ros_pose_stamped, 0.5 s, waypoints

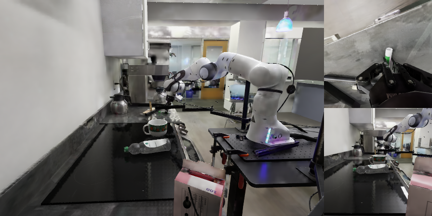R 460 -691 18, 23 -8 -97, 33 94 0, 17. Camera 563 832 442, -4 -97 -24, -100 4 0
pose: {position: {x: 0.4596, y: -0.6906, z: 0.0182}, orientation: {x: 0.167, y: 0.978, z: -0.020, w: 0.120}}
gripper: {position: 0.0174}

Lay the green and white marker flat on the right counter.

pose: {position: {x: 0.4596, y: -0.6896, z: 0.0182}, orientation: {x: 0.167, y: 0.978, z: -0.020, w: 0.120}}
gripper: {position: 0.0395}
